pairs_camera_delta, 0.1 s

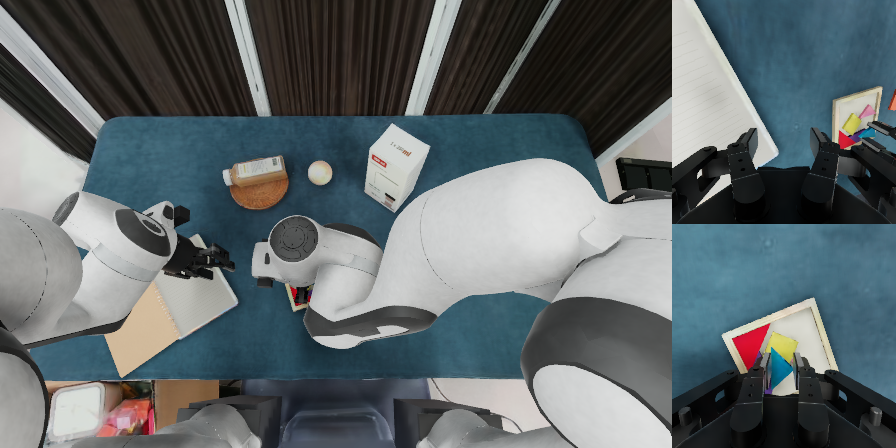R -71 123 821, -4 31 95, 4 -95 31, 22. L -263 104 804, 43 37 82, 89 -34 -31, 54. Camera 856, 0 -40 -92

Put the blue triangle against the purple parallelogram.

R: position x=+14 y=+8 z=-5 rotation rx=+2.2 ry=-4.2 rz=-13.1 grip=-10 | L: grip=+1
